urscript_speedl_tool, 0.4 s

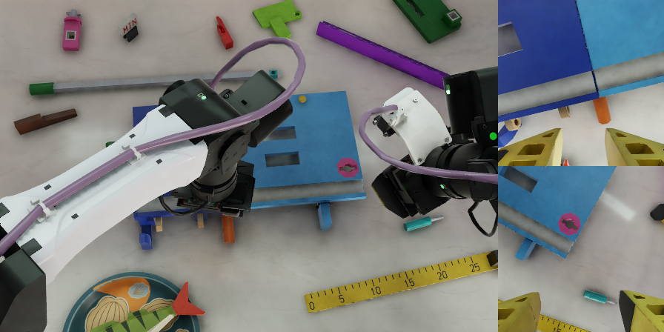R 223 700 306, -20 90 38, 80 -8 60, 53. L -16 768 290, 1 100 6, 99 0 -15, 29. Camera 859, 4 91 41, 100 -4 0

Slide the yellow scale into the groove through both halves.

speedl(in_tool([-0.040, -0.075, 0.035, 0.16, -0.20, -0.67]), a=5) # right
rq_move(108) # right
speedl(in_tool([0.036, -0.047, 0.002, -0.09, 0.00, 0.65]), a=5) # left
rq_move(174) # left
